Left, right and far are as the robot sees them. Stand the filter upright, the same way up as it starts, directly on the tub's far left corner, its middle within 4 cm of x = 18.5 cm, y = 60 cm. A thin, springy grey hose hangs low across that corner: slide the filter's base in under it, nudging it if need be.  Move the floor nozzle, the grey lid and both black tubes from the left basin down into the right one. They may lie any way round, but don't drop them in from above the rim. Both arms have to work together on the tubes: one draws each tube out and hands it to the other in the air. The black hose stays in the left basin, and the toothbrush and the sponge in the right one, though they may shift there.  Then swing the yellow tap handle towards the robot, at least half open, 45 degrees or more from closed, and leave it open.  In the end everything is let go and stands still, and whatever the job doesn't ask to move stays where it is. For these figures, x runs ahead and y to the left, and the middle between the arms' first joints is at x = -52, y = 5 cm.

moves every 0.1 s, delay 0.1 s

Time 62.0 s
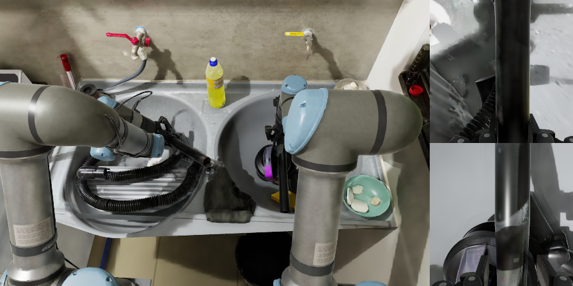C556 R553770426500600500600500494052 L449764430556582515549453573031

R500481502 L500482501
R500481502 L500482501
R500486503 L500488501
R500492502 L500494501
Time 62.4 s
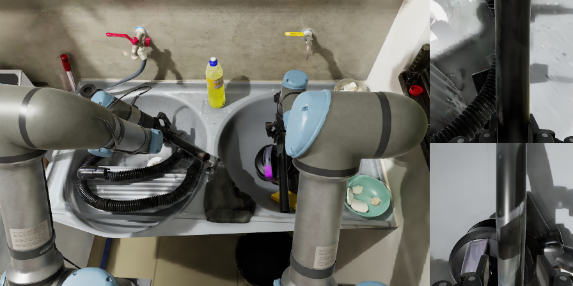C556 R553764426500600500600500494052 L449758430556582515549453573031

R500496502
R500497502
R500497502
R500497502
R500497501
R500498501
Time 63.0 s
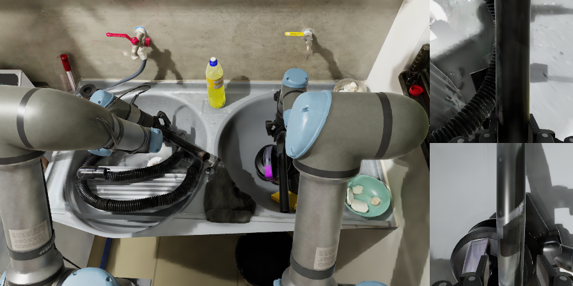C556 R553764427500600500600500494052 L449758430556582515549453573031

hold
hold
hold
R492489500500501501500
R470458500502502503500
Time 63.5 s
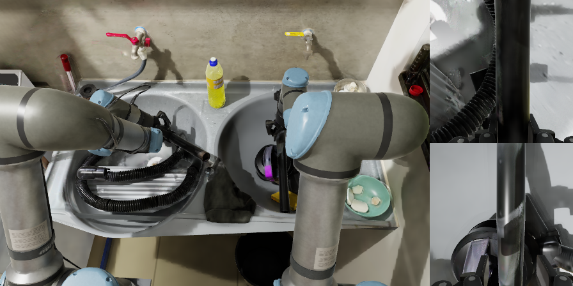C556 R552763427500600500600500494052 L449757430556582515549453573031

R439414495504503506500
R413375482506503509500
R437410483504502507500
R434401468504503508500
